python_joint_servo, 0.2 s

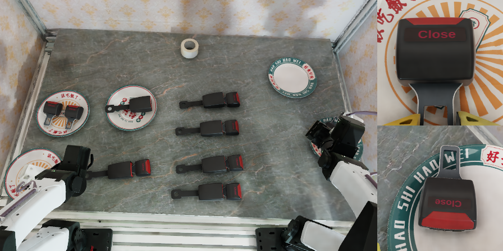R joints -22 76 28 3 11 11, 302 -453 73, 58 -43 -69, -60 -80 -1, 75. L joints -2 70 18 -31 -46 -81, 158 409 28, 14 71 -69, 98 -18 1, 21. Camera 3 8 839, 40 -2 -92, -1 -100 2
right.servo_j([-0.376, 1.323, 0.489, 0.060, 0.189, 0.190])
right.gripper.move(0.075)
left.servo_j([-0.043, 1.227, 0.309, -0.545, -0.805, -1.417])
left.gripper.move(0.021)

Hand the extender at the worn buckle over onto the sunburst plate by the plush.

right.servo_j([-0.377, 1.331, 0.494, 0.085, 0.209, 0.192])
right.gripper.move(0.074)
left.servo_j([-0.043, 1.219, 0.311, -0.556, -0.811, -1.411])
left.gripper.move(0.000)
